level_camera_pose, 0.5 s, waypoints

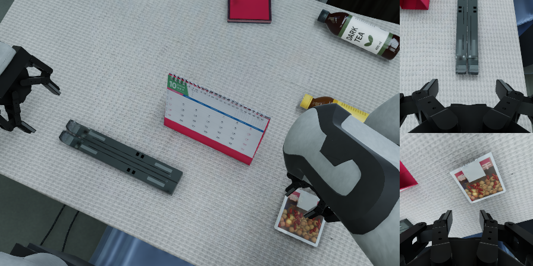R 186 762 155, -30 94 -16, 62 7 -78, 42. L -317 787 345, 41 89 -20, -44 0 -90, 85. Camera 885, 0 94 35, 100 0 0
R547691289470594484562507422042 L421697336541589480456500410085

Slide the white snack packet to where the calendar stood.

R547701277492599489587502451042
